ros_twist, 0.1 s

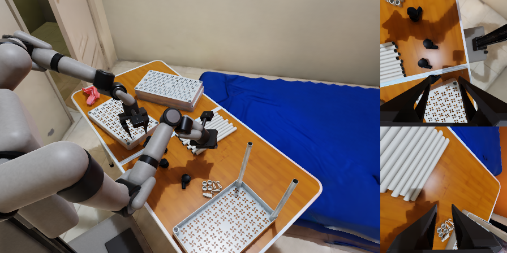R 556 -62 104, 51 -7 -86, 52 -77 37, 32. L 335 138 138, -7 -35 -94, -99 17 1, 58. Camera 134 -507 860, 40 56 -73, 82 -58 0

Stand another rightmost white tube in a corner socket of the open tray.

right_twist: {linear: {x: 0.008, y: 0.049, z: -0.033}, angular: {x: 0.47, y: -0.22, z: -0.46}}
right_gripper: {position: 0.031}
left_twist: {linear: {x: 0.000, y: 0.000, z: 0.000}, angular: {x: 0.00, y: 0.00, z: 0.00}}
left_gripper: {position: 0.058}
